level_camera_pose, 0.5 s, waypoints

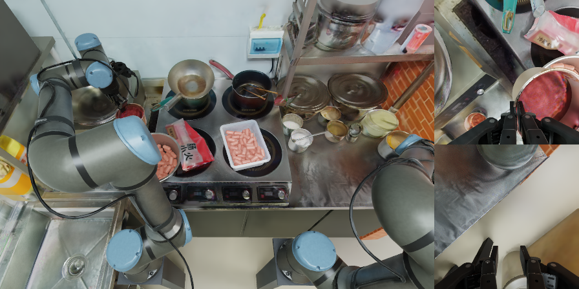R 732 897 332, 0 100 -1, 76 0 -65, 35. L -416 786 702, 6 100 -4, 80 -7 -59, 5. Camera 1183, -1 84 55, 100 2 0
R683724333500600499576500435035 L396697426506600496580493441005

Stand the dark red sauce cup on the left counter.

L367700400506600496585493447000
